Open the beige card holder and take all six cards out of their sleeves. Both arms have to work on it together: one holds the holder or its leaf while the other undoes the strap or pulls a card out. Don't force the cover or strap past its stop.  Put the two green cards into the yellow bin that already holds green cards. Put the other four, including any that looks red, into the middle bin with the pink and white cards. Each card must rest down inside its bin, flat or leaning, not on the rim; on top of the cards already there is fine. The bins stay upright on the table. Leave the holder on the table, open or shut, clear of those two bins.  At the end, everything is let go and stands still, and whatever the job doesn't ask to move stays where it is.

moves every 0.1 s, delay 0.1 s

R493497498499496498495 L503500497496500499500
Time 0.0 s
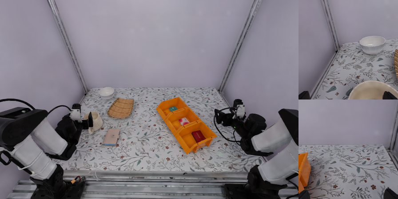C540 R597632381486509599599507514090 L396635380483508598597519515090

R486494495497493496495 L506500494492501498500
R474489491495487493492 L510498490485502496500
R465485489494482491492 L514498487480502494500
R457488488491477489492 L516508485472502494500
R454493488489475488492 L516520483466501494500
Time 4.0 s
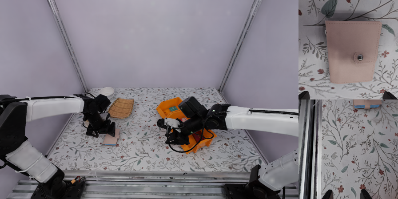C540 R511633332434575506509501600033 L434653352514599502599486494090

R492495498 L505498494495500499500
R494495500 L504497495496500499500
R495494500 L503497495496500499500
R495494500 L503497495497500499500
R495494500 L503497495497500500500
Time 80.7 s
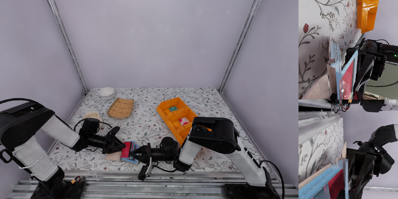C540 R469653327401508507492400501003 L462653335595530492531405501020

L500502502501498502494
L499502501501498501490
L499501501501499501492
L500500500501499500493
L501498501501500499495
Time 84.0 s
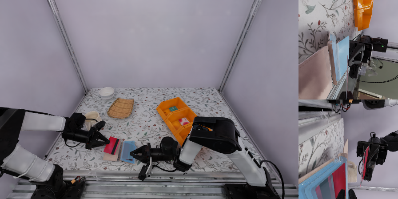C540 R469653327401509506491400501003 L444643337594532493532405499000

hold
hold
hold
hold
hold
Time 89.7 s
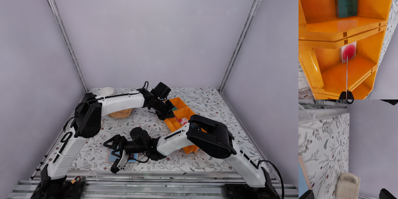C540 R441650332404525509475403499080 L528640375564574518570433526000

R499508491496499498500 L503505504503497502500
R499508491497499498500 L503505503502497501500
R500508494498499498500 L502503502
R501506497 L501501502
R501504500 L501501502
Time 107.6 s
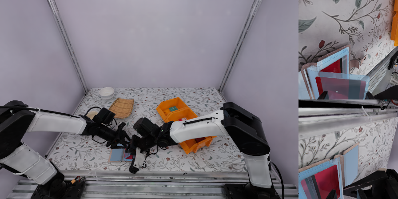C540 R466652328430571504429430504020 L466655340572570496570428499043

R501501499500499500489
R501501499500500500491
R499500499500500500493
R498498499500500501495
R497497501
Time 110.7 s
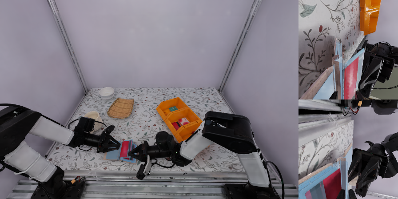C540 R468652325403522504478402500003 L456653336594533495534406500020

R505503505500503516500 L504499499
R504502505500503514500 L502498500
R504500506500503509500
R503497506499503505500 L501500498
R502497506499503502500 L501500498
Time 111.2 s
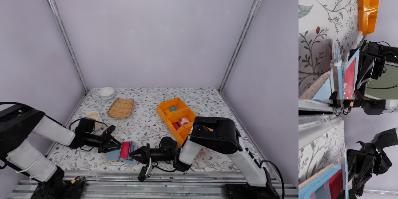C540 R468652325400509504491400500003 L456652337595532495532405499020

R502500506499503501500 L501501498
R502501506500503500500 L500502497
R501501506 L500502498
R501502506 L500501498
R501502505 L500501498
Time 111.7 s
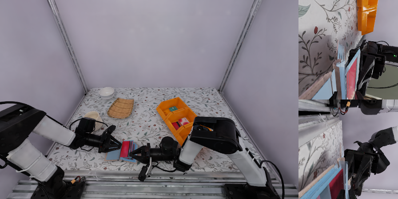C540 R469652325400508504492400500003 L457652337595531495531405499020

R501502505
R500501504
R500501503
hold
hold
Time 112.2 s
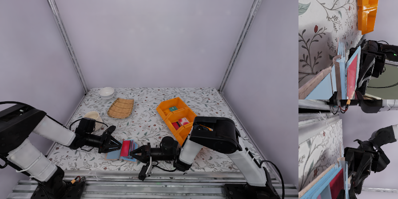C540 R469652326400508506492400501003 L457652336595531494531405500020

hold
hold
hold
hold
hold
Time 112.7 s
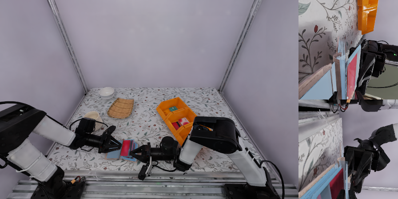C540 R469652327401508507492400501003 L457652336595531494531405500020

hold
L503500500
L507499500
L510500500
L511500503
L511501505
L511502506503498501500
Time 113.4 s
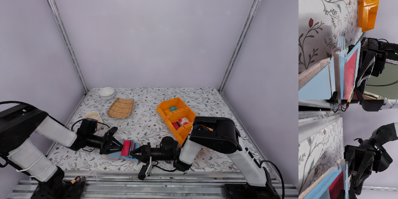C540 R469653327401509507491400501003 L460652334595531491531405502020

R500498499 L508501507503498501500
R500498499 L505500509504497500500
R500498499 L502498511504497500500
R500498499 L502498510505497500500
R499498498 L502498509505497500494
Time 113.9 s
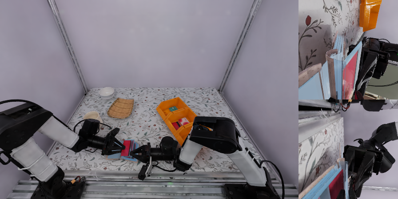C540 R469653327401509507491400501003 L461653333594532490532405503020

R499498499 L502498509505497500494
R499498498 L501498508504498500490
R500500498 L501498506503499499492
R500501499 L501498504502500499493
R500501499 L500499503501500500495
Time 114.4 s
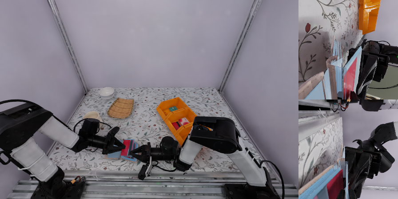C540 R469652327401508507492400501003 L462653335595532493532405501007

L500499502501500500495
L500500502500500500495
L497500501499500500504
L495500502
L490499501
L485499500
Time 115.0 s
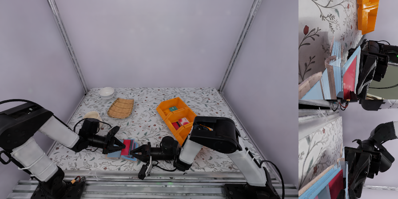C540 R469652327401507508493400500003 L462653336595531493531405499007

R500502499 L479499500
R501504498 L473500499
R504507497 L469501499498498503500
R507511498498500496500 L466503500498496504500
R510515499497500495500 L463504502498494506500
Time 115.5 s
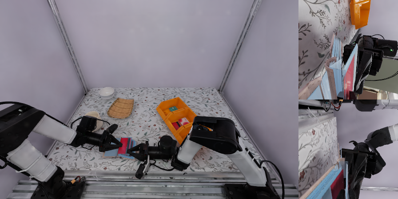C540 R466647327400502507497400497003 L457647335596525487525403496005

R513519499497501494500 L461506504497493507500
R511517500497501494500 L472504501498496506504
R505508501498500497500 L483495491499502502500
R503506502 L486490487499504500504
R502504502 L487482489499503499500
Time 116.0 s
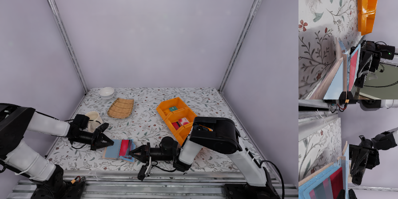C540 R469651327400507507493400499003 L446649338594533495533406501000

R501504500 L490473493
R501504499 L496477491500503498500
R500503499 L499483490500502498500
R500503499 L500490491499502497500
R500503499 L500493493
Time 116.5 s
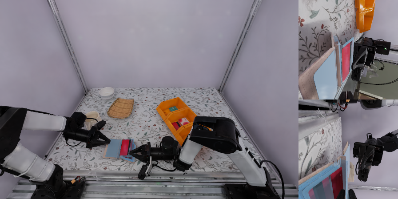C540 R469652327401507507493400499003 L444644338594534494534406500000

L500493495
L500493496
L500493498
L501493499
L501493501
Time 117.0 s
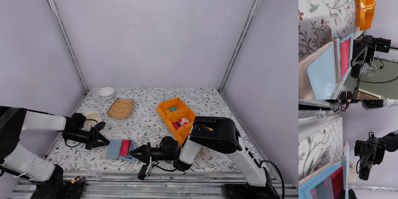C540 R469652327401508507492400500003 L443644336594533492534406501000

L501494501
L501496501
L500498501
hold
hold
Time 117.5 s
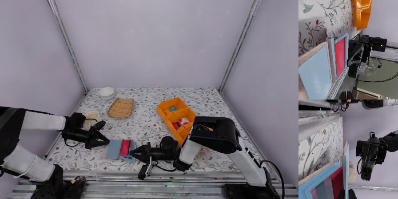C540 R469652327401508507492400500003 L444643337595531492531405500000

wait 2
L507508500500500501522
L514514500500500501522
L513515499500499501517
L515517498
L514515503
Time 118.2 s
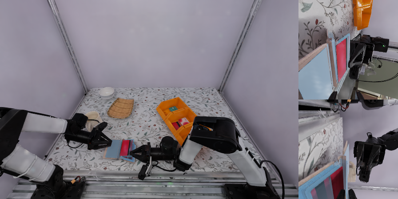C540 R469652327401508507492400500003 L446645336595530492531405500021

L515516503
L513516503
L509515504500498503500
L508515504499497503500
L508515503499497504500
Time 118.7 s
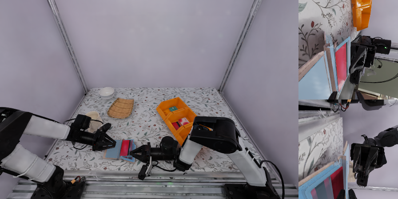C540 R469652327401508507492400500003 L451647337596529492528404498021

L508516500498497504500
L509516500498497504500
L508515501498497504500
L505513501499497504500
L502512502499497504500
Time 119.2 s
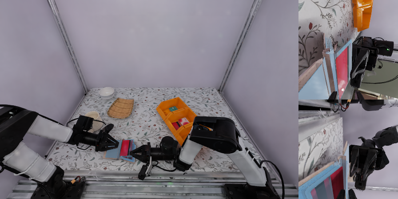C540 R469652327401508507492400500003 L454649336595529492529404498021

L500511501499497504500
L500512499498497504500
L500512499498497504500
L500511499498498504500
L500507500499499502500
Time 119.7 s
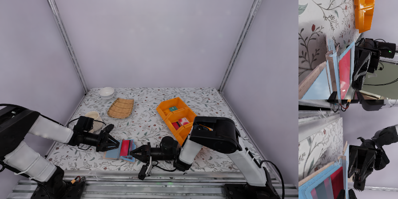C540 R469652327401508507492400500003 L454651336595531493531405500021

L500503501
hold
hold
hold
hold
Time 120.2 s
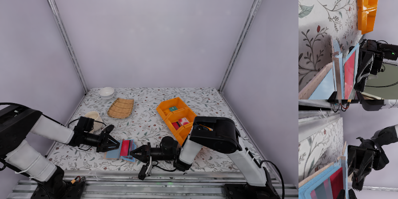C540 R469653327401508507492400500003 L454651337595532494532405500021

L504502498
L508503498
L511504498
L512504500
R499498501 L511503502
R499497501 L511503503
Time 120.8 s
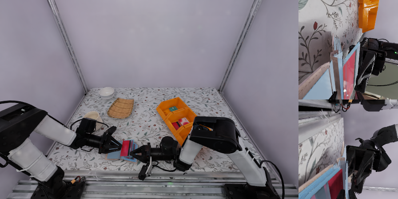C540 R469653327401509506491400501003 L458653335595531492531405500021

R499497501 L508501504
R499496501 L504500504
R499496501 L501500504
R499496501 L500500503
R499496500 L500500502500499501494
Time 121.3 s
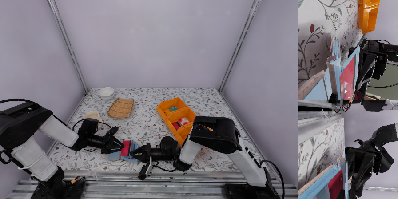C540 R469653327401509506491400501003 L460653336595531493531405500021

R499496500 L500500502500499501494
R499497500 L500500502500499501489
R500498501 L500500501500499500491
L500499500500500500492
L500499500500500500495
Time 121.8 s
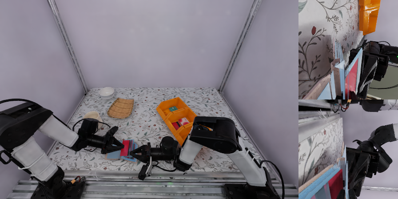C540 R469653327401508507492400501003 L460654336595532494532405500005

L500499500500500500495
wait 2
L500499500500500500504
L498500500
L495500500
L490499500
L486499499
L481498499
R501502501 L478499500
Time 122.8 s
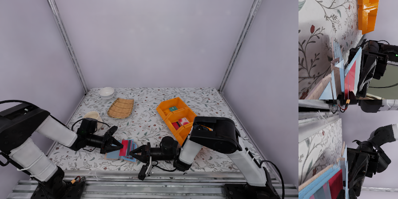C540 R468651326400507506493400500003 L458652336595531493531405499004

R502504501 L475498501
R503506501 L473498501
R503507500 L472497501
R503507500499501497500 L472496501
R503507500 L473493501
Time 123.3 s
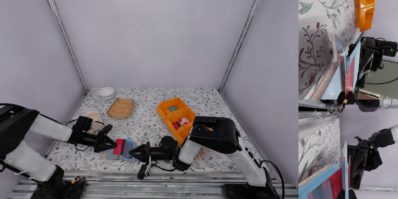C540 R468651327400506506494400500003 L450650337595530493530405499002

R503506500 L475490499499500502504
L483484496
R499499499 L491477494500503500504
R498498500 L496481494
R498498499 L497486496
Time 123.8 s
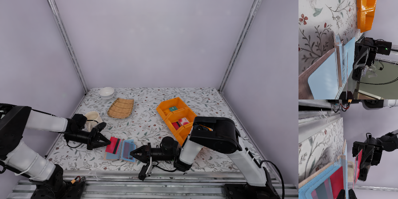C540 R469653327401509507491400500003 L444645337594533493533406501000

R499498500 L498492499
R498498500 L498495500
R498498500 L499495503502500498500
R499498500 L499495504503499498500
R499498500 L499495504503499498500
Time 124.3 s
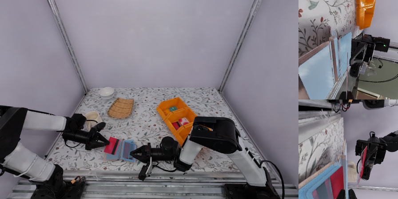C540 R469653327401509507491400500003 L443644336594533492533406502000

R499497500 L500495503502500498500
R499497500 L501495503
R499497500 L501496502
R499497500 L501498500
R499497500 L501499498
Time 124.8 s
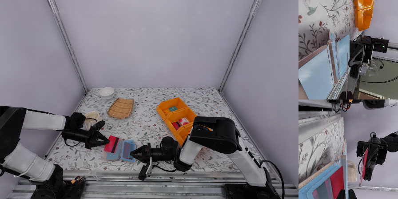C540 R469653327401509507491400501003 L443643337594533493533406499000

R499497500 L501499498
R499497500
R499497501
R499498501
R499497500
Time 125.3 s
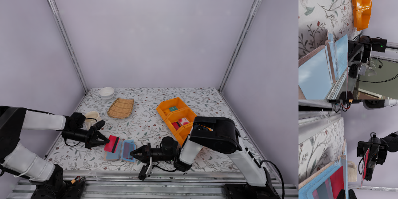C540 R469653327401509507491400501003 L443643337595532493532405499000

R499498500
R499498500 L500502499
L500502499
hold
hold
